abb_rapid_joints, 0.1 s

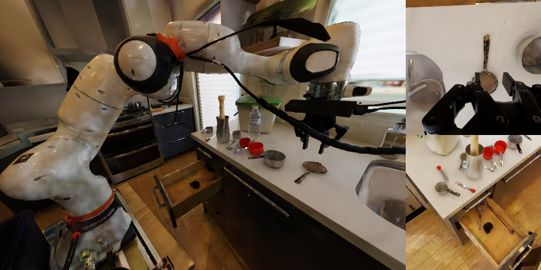R joints -27 43 -21 -62 12 105 -29, 575 -496 124, -3 -6 -100, 29 95 -7, 42. Camera 48 -487 379, 65 64 -40, 67 -73 -9
MoveAbsJ [-27.2,42.7,-20.9,-61.7,12.2,104.9,-29.1], vmax, fine, tool0;
g_MoveTo 42.4;

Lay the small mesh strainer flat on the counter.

MoveAbsJ [-27.2,42.6,-20.8,-61.8,12.4,105.0,-29.1], vmax, fine, tool0;
g_MoveTo 42.1;
